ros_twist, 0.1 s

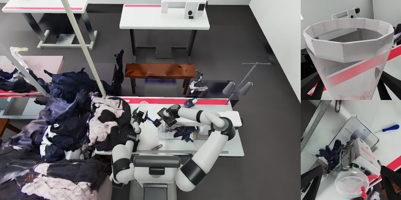R 355 -75 281, 0 -1 -100, 76 64 0, 88. L 492 102 188, 95 -32 -5, -32 -92 -23, 72. Camera -129 19 1349, 52 2 -85, 3 -100 0

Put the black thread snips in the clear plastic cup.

right_twist: {linear: {x: -0.023, y: 0.025, z: 0.001}, angular: {x: 0.00, y: 0.00, z: 0.00}}
right_gripper: {position: 0.089}
left_twist: {linear: {x: 0.005, y: 0.021, z: -0.006}, angular: {x: 0.12, y: -0.05, z: -0.01}}
left_gripper: {position: 0.068}
